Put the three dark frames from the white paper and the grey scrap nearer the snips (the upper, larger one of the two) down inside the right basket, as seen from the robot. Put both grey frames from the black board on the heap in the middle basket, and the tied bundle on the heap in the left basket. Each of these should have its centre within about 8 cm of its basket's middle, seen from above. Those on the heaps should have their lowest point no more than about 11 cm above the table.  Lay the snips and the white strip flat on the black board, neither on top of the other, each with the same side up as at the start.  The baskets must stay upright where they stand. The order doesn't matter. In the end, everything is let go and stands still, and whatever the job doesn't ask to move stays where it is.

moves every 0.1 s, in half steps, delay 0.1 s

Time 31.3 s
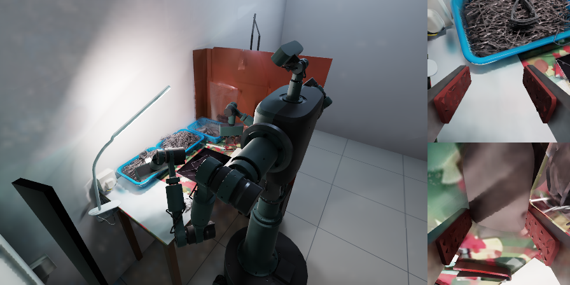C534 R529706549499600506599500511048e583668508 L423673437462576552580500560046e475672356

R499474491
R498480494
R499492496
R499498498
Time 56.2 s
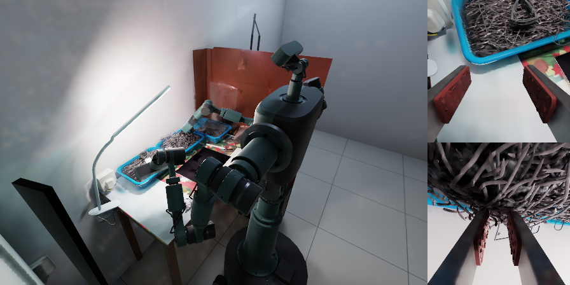C534 R445680539436576513477497403015e558646506 L423673437462576552580500560046e475672356

hold
R503490500
R506478498
R506474498500500500520
R506474498500500500520
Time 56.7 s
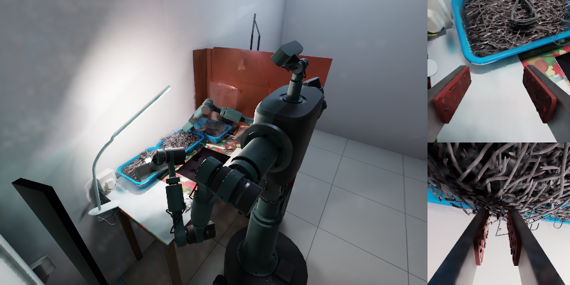C534 R447678540437576513476497403022e558646506 L423673437462576552580500560046e475672356

R504482499500500500507
R503492500
hold
hold
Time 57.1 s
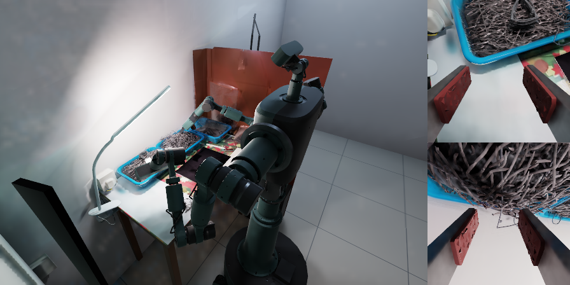C534 R447675540437576513476497403035e558646506 L423673437462576552580500560046e475672356

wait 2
R507506500500498497500e502502499
R528516497501498492500e508510497
R555528497500496483500e514518495
R582540494500494476500e520526493
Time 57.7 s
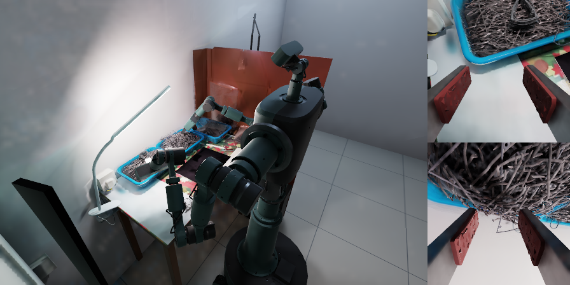C534 R452677539440579512478498403035e559648506 L423673437462576552580500560046e475672356

R602544490499494471500e527532490
R617546487499492468500e531534488
R626544482498490467500e532534486
R626538480496490468500e532532486
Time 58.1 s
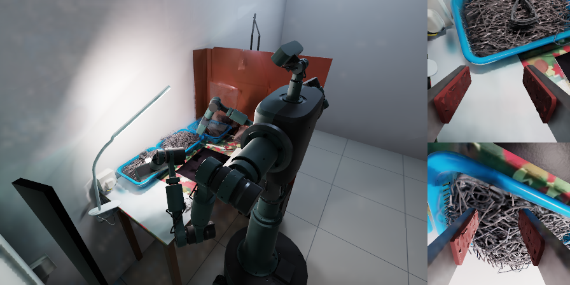C534 R475686536459591509484502401035e565654504 L423673437462576552580500560046e475672356

R619530480494492472500e531528488
R603522479494492475500e526524488
R580516484496494481500e520516490
R547508490497498490500e512510493
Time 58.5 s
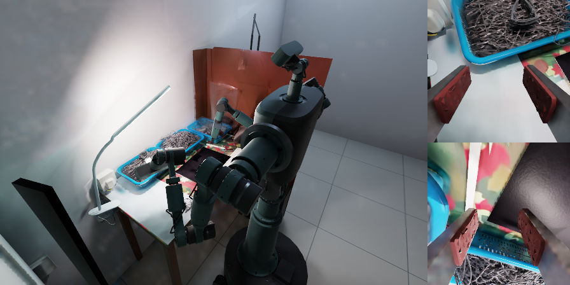C534 R499692532478598503491501400035e570659501 L423673437462576552580500560046e475672356

R516502495e504504499
hold
hold
hold
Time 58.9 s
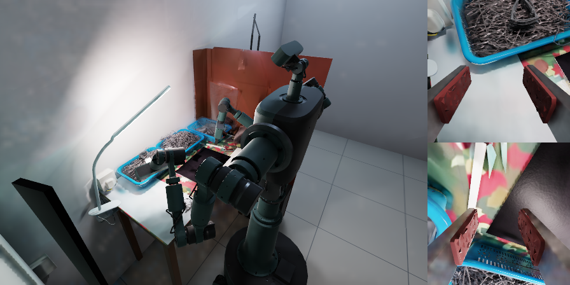C534 R503693532481598503491501400035e573661500 L423673437462576552580500560046e475672356

hold
R539520496499496488500e513510491
R611554486498490470500e534526472
R622556480498490467500e538528467
R559526489498496484500e520512483
R510504497
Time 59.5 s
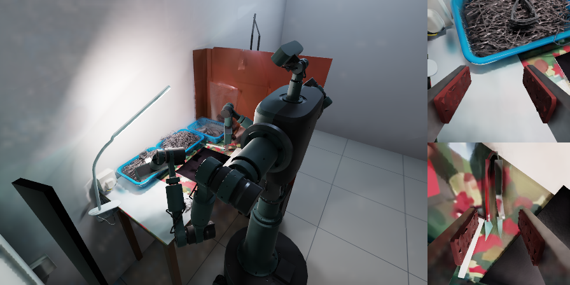C534 R522702529499600501497501400035e578665496 L423673437462576552580500560046e475672356

hold
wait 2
R502506503e501502502
R507516510e508506504
R507518510e508506504
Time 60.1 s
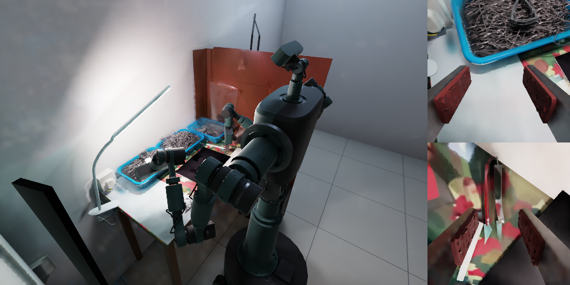C534 R522702530499600501497501400035e578665496 L423673437462576552580500560046e475672356

R504510505e504502502
hold
hold
hold
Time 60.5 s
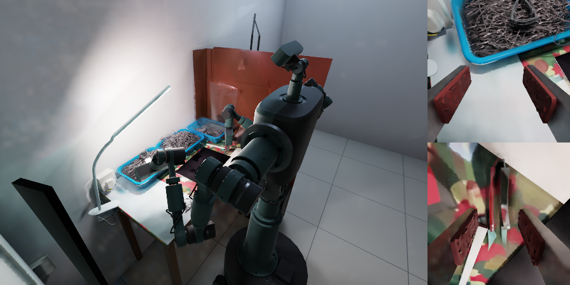C534 R523704531499600501497501400035e579666496 L423673437462576552580500560046e475672356

hold
R503506500
R507514500
R504514499
R502514499
R500510500
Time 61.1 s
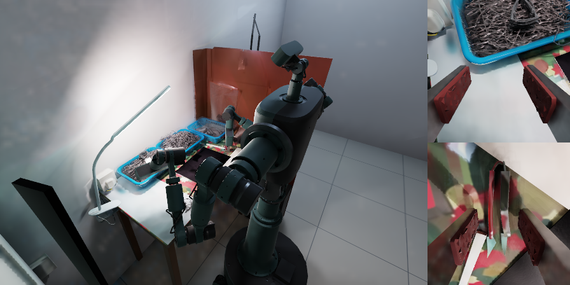C534 R523706530499600501497501400035e580667496 L423673437462576552580500560046e475672356

R500506500
R500502500500500500464
R500500500500500500464
R500500500500500500480
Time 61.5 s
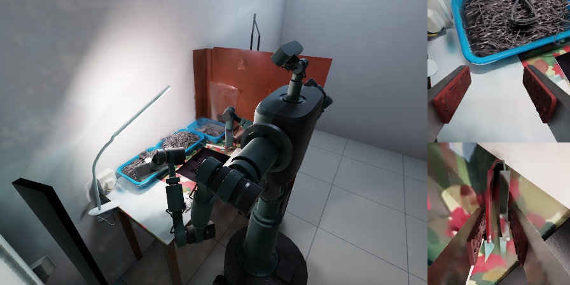C534 R523708531499600501497501400021e581667495 L423673437462576552580500560046e475672356

R500500500500500500480
R500500500500500500480
R500492500
R500484500
R496478498
R492476496
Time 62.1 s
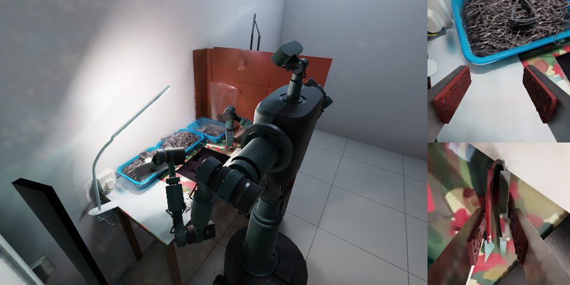C534 R524706531500600501497501400021e580667496 L423673437462576552580500560046e475672356

R490474497
R492478499
R496490498
hold
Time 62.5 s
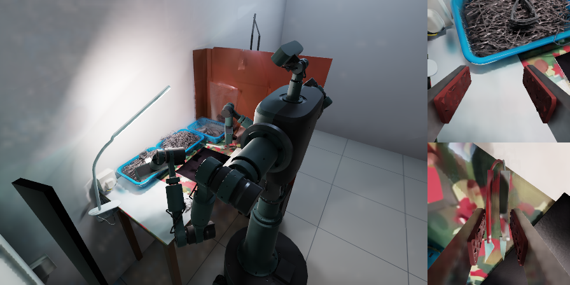C534 R522702530499600501498500400021e578665496 L423673437462576552580500560046e475672356

hold
hold
R477502479e490492493
R433504428e471478474
R408502391e459466461
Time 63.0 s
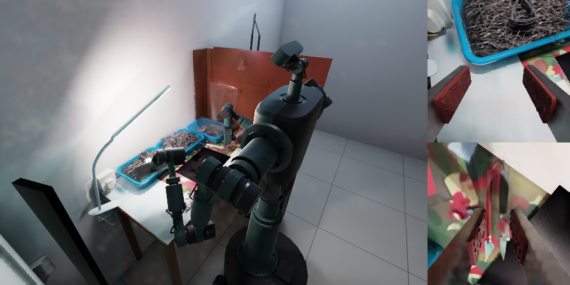C534 R518702526500600501497501400021e576664495 L423673437462576552580500560046e475672356

R430500410e468470466
R472498461e487486485
R495498494
hold
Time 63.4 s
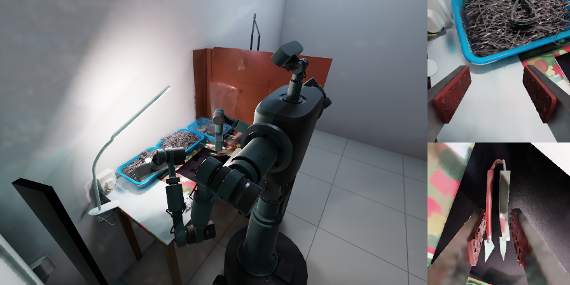C534 R507702511499600500498500400021e571659489 L423673437462576552580500560046e475672356

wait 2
R500510500
R500518500
R500518500
R500516500
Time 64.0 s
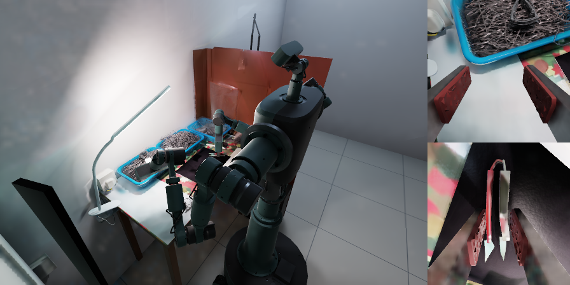C534 R506704511499600500498500400021e572660489 L423673437462576552580500560046e475672356

R500512500
R500510500
R500508500
R500504500500500500514
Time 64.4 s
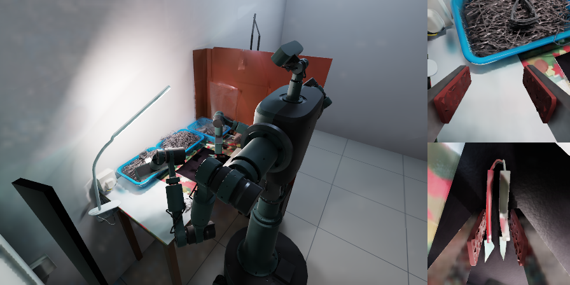C534 R506706511499600500498500400021e572660489 L423673437462576552580500560046e475672356

R500500500500500500512
R500500500500500500506
hold
hold
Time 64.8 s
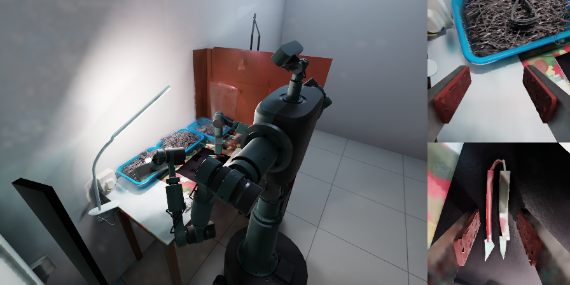C534 R506706511499600500498500400032e572660489 L423673437462576552580500560046e475672356

hold
R500490500
R500478500
R502474499499500498493
R500472500500500500493
R498482501
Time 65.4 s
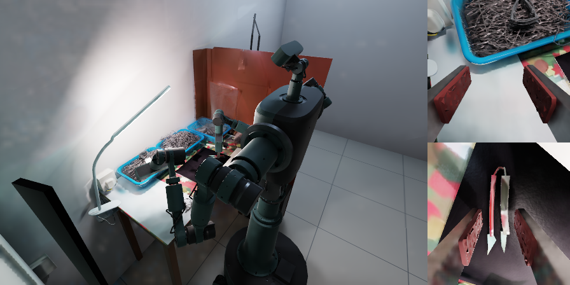C534 R507703512500600501498501400027e571660489 L423673437462576552580500560046e475672356

R500494500
hold
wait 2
R511506549499522498500e501504529
R537510642499562498500e508512579
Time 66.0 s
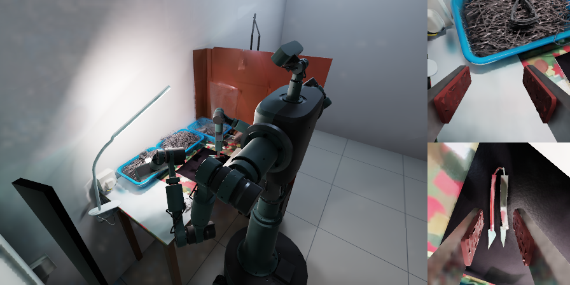C534 R507701513499600500494500400026e571659491 L423673437462576552580500560046e475672356

R547506659501566502500e511512586
R525500578501530502500e508506541
R503500515
hold
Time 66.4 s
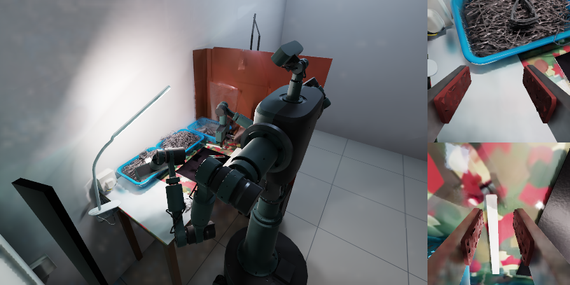C534 R514702536499600501462500408026e572661502 L423673437462576552580500560046e475672356

hold
hold
R502506503e501502502
R503518510500496500500e508506507
R504520512500494500500e509506509
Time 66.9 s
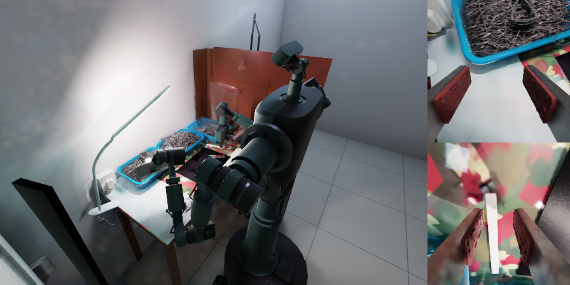C534 R513703536499600501463500407026e572661503 L423673437462576552580500560046e475672356

R505510506e505502504
hold
hold
hold
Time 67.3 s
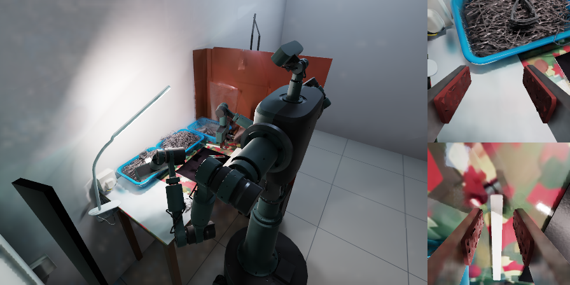C534 R514705537499600500465500406026e573662503 L423673437462576552580500560046e475672356

hold
R503508500
R506514501
R506510501
R501508502
R500508500
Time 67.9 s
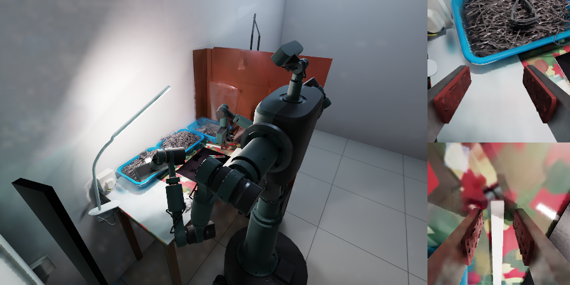C534 R514707537499600500465500406026e574663503 L423673437462576552580500560046e475672356

R500506500
R500506500
R500504500500500500474
R500500500500500500474
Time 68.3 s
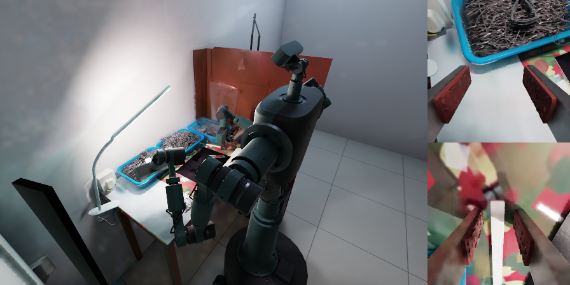C534 R514708537499600500465500406019e575663503 L423673437462576552580500560046e475672356

R500500500500500500489
R501500502500500500490
R500500500500500500490
R500492500
R500484500
R498478497
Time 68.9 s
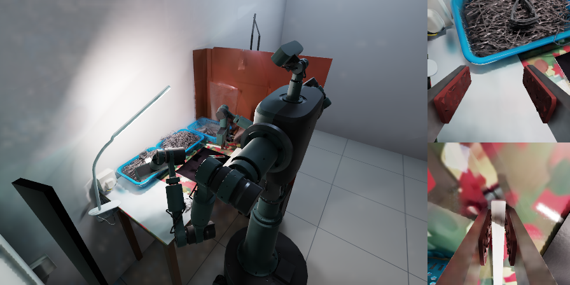C534 R515708537499600500465500406011e575663503 L423673437462576552580500560046e475672356

R495474494
R494474492
R495480494
R498490497
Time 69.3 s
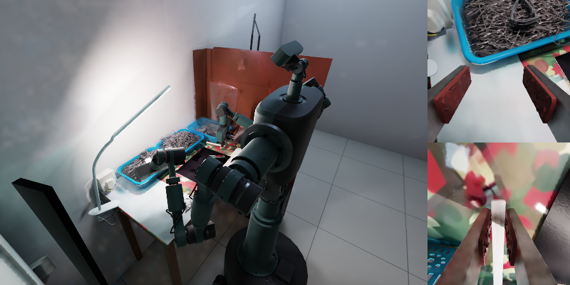C534 R514703536499600500465500406011e573662503 L423673437462576552580500560046e475672356

hold
hold
hold
R477506455e490494475
R430510353499500498490e473478423
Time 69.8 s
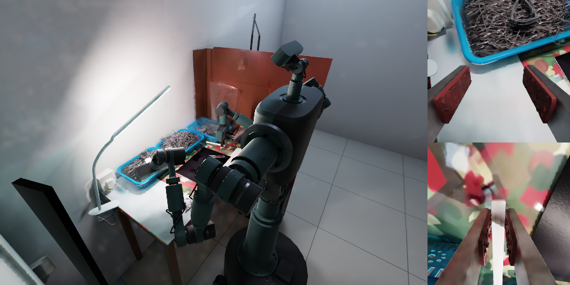C534 R513702534499600500464500407011e572660501 L423673437462576552580500560046e475672356

R406504276e466460386
R433494314501498502490e478464405
R475494419e492484459
R495498486
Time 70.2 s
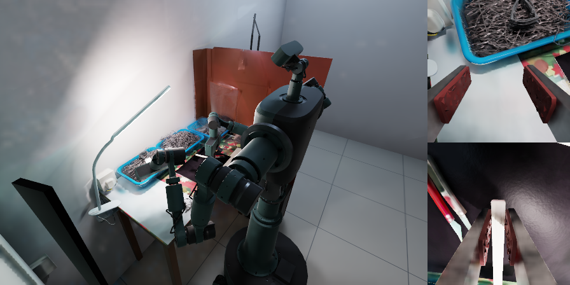C534 R498702499499600500464500407011e567655484 L423673437462576552580500560046e475672356

hold
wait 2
R500508500
R500516500
R500518500
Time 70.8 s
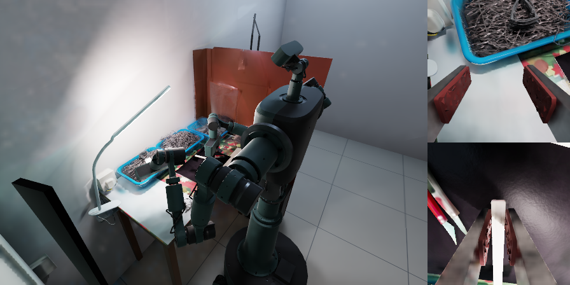C534 R498703498499600500464500407011e567655483 L423673437462576552580500560046e475672356

R500516500
R500514500
R500510500
R500508500
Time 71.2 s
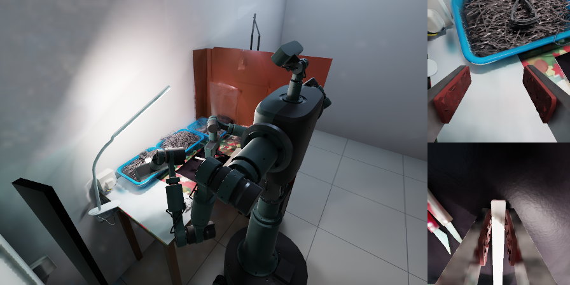C534 R498706498499600500464500407011e568655483 L423673437462576552580500560046e475672356

R502504499500500500514
R500500500500500500514
R500500500500500500506
hold
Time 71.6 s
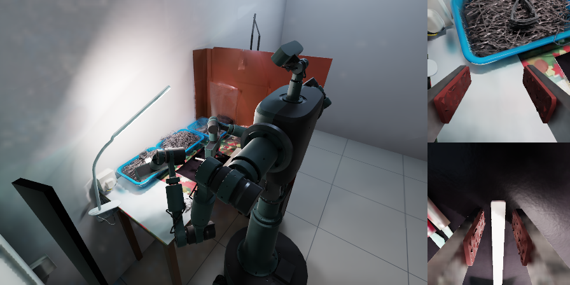C534 R498707498499600500464500407024e568656483 L423673437462576552580500560046e475672356

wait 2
R500490500
R500478500
R500474500499500498493
R500472500500500500493
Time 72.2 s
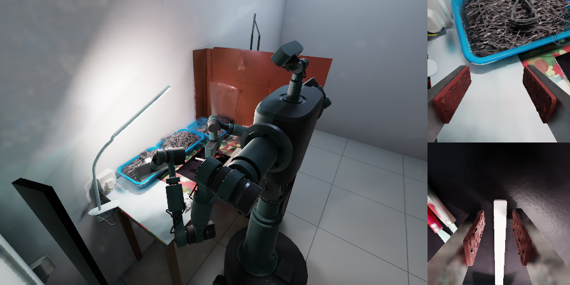C534 R498705498499600500464500407022e568655483 L423673437462576552580500560046e475672356

R500482500
R500494500
hold
hold
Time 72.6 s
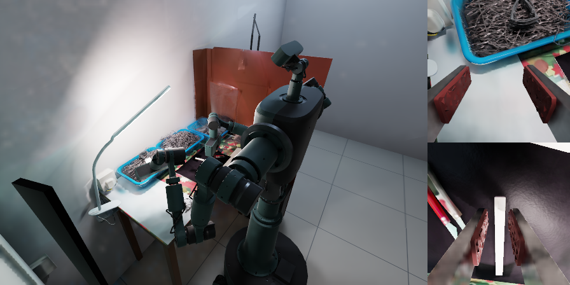C534 R499702498499600500464500407018e567654483 L423673437462576552580500560046e475672356

hold
R492500493498494501500e498498501
R473500473498480507500e496496501
R451498447496466515500e496494501
R435498421491452521500e494492499
R429498396489440525500e492490499
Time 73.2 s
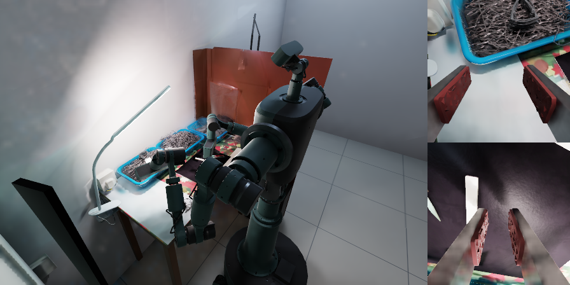C534 R491701490491600497484495401018e566653483 L423673437462576552580500560046e475672356

R430496373488432528500e492488499
R437496356487430529500e489486498
R449496349487432529500e490484497
R464498348487434529500e489484495
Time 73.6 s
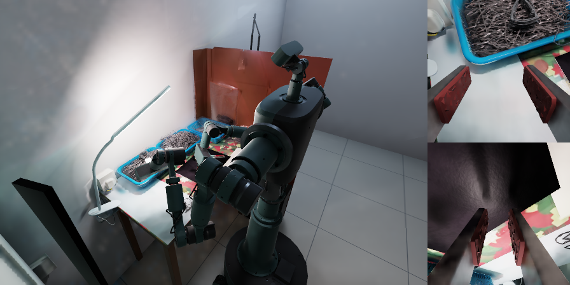C534 R476700460476595478537488408018e564651483 L423673437462576552580500560046e475672356

R476500352487438529500e491486494
R486502366487446527500e492486493
R495502385488456524500e494488495
R498502405489466523500e496492495
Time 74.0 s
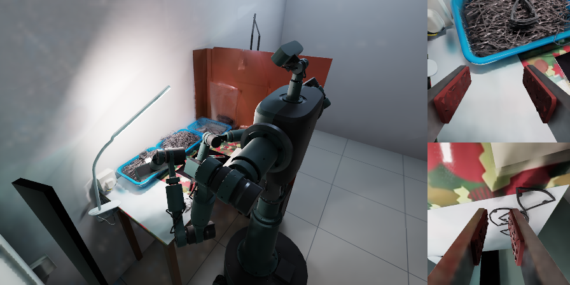C534 R471700429471585457576493435018e562648482 L423673437462576552580500560046e475672356

R499502427491474519500e496492495
R501502450494482512500e496492495
R502502472498490507500e498496497
R500500490e499498498
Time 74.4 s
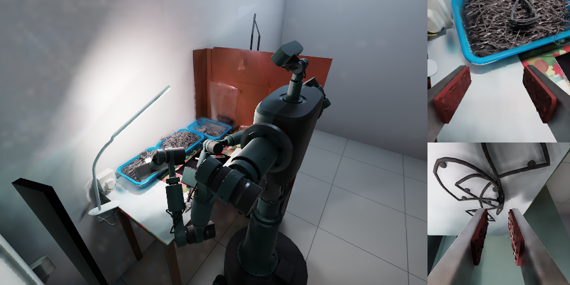C534 R471701415470579447587500450018e562646481 L423673437462576552580500560046e475672356

hold
hold
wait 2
R500508500e502502499
R500518500e503504498
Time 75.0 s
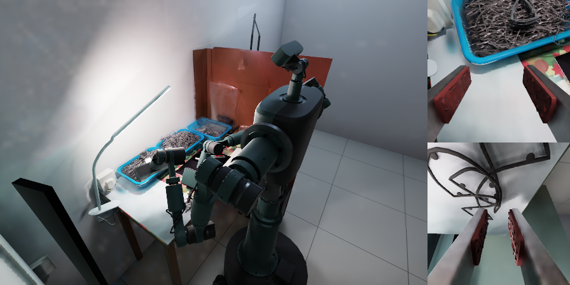C534 R471701414469579447587501451018e562646481 L423673437462576552580500560046e475672356

R500520500e505504496
R500510500e503504498
hold
hold
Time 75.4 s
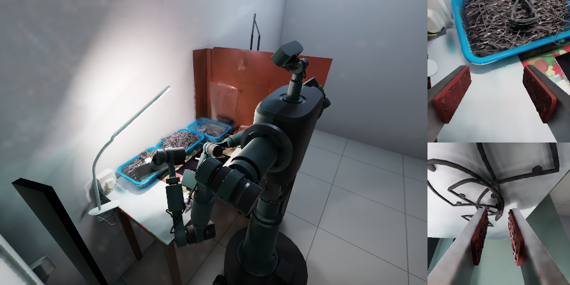C534 R471703414469579447587501451018e562646480 L423673437462576552580500560046e475672356

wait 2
R502506499
R503512498
R502512499
R500508500
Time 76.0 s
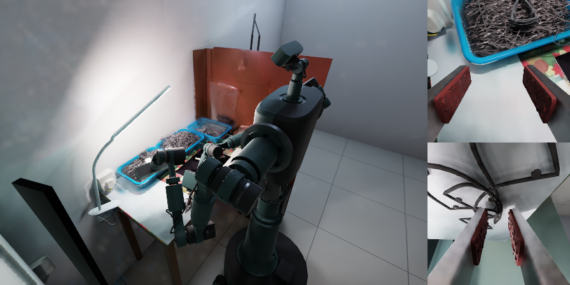C534 R471705414469579447587501451018e562646480 L423673437462576552580500560046e475672356

R500506500
R502504499
R500504500
R500504500
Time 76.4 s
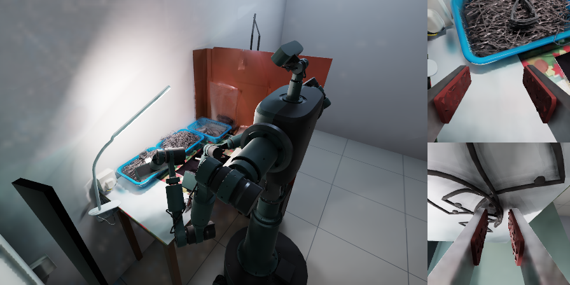C534 R471706414469579447587501451018e562646479 L423673437462576552580500560046e475672356

R500504500
R500504500
R502502499500500500482
R500502500500500500482
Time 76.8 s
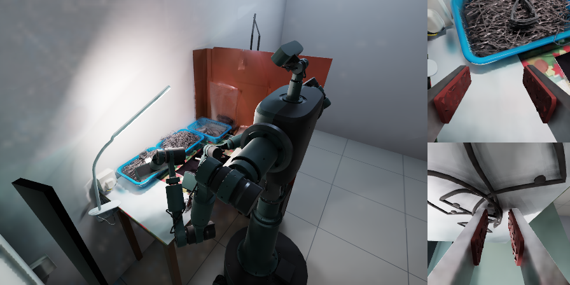C534 R471706414469578446587501451011e562646479 L423673437462576552580500560046e475672356

hold
hold
hold
R501496502
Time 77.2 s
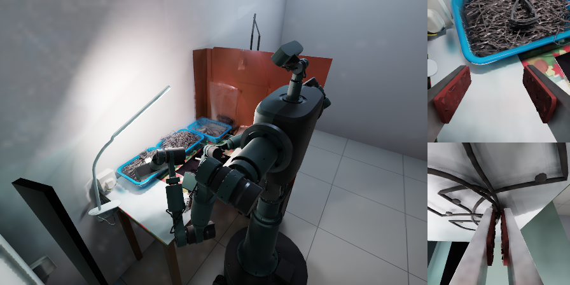C534 R471706413469578446587501451004e562646479 L423673437462576552580500560046e475672356

R501490502
R500488500
R500488500
R501482504
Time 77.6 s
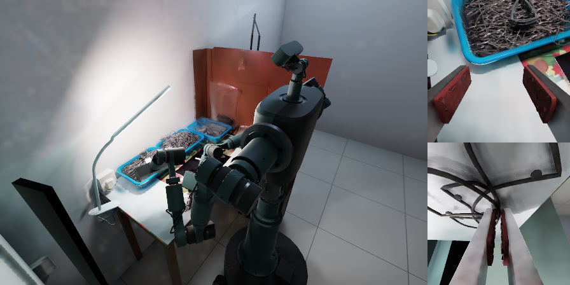C534 R472705414469579446587501452004e562647479 L423673437462576552580500560046e475672356

R500476507
R500474510
R500482507
R500494503
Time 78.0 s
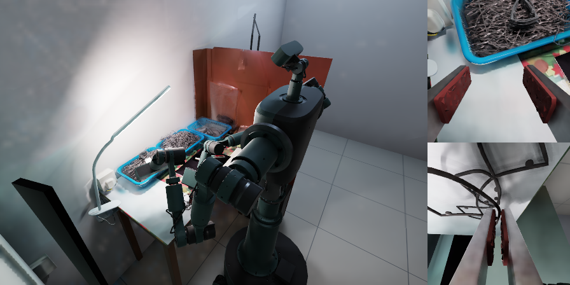C534 R472701415469579446588501452004e562647481 L423673437462576552580500560046e475672356

hold
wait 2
R499498513499502498497e503504508
R493494545498510497497e506514525
R487488591496520495497e513526545
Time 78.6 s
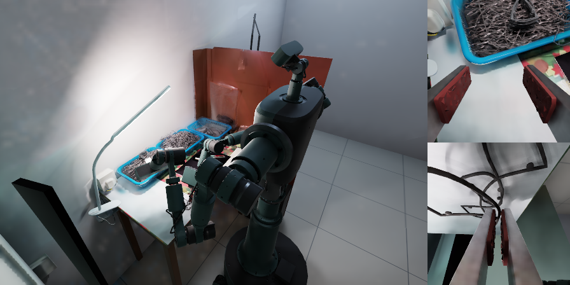C534 R472699418469579446587500450004e563648484 L423673437462576552580500560046e475672356

R483480639496528495497e520534565
R483470683498538494497e529538580
R491462725499546496497e538540589
R506454756502554499497e548538593
